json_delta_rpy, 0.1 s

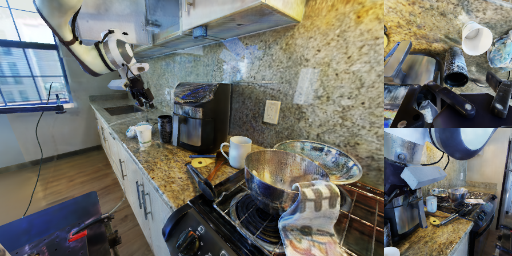R 502 420 232, 38 6 -92, -20 98 -2, 85. Camera 207 -332 386, 58 74 -33, 79 -62 0

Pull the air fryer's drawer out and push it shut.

{"arm": {"position": {"x": 1.5, "y": -11.2, "z": 0.8}, "rotation": {"roll": 0.0, "pitch": -0.4, "yaw": -0.3}, "grip": 0.99}}
